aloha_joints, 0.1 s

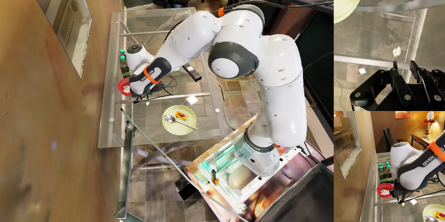R joints 41 32 -13 -113 9 144 43, 538 285 44, 0 -1 -100, 34 94 -1, 32. Camera -49 527 898, 44 -29 -85, -56 -83 0
[0.715, 0.557, -0.231, -1.980, 0.162, 2.516, 0.747, 0.37]

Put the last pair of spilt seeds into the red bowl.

[0.710, 0.544, -0.216, -2.033, 0.173, 2.563, 0.730, 0.37]
